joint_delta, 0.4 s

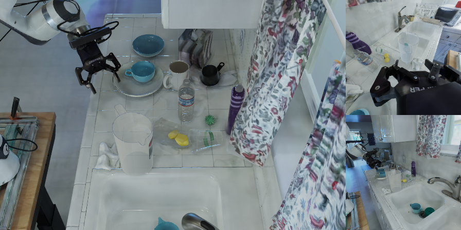R joints 16 -3 34 -141 -53 107 -39, 391 179 232, 45 -67 -58, -84 -54 -4, 88. Camera 601 -781 1174, 1 66 -75, 100 -2 -1

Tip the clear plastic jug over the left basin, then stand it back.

R501515504515504472490501
